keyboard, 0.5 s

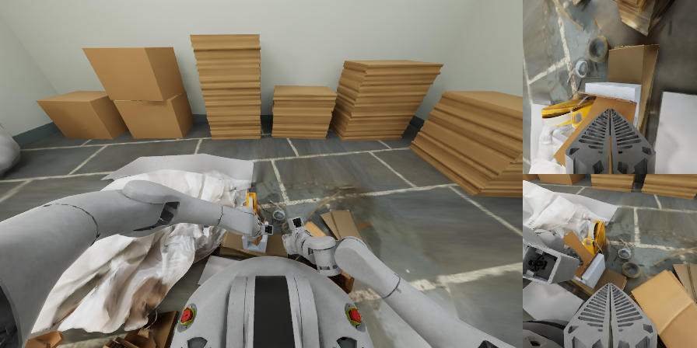R 111 705 401, -18 79 59, 96 0 29, 0. L -35 798 486, 6 89 45, -9 46 -88, 0. Base. Camera 976, 0 63 78, 100 0 0

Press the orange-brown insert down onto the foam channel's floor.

L> a4 f2 w2
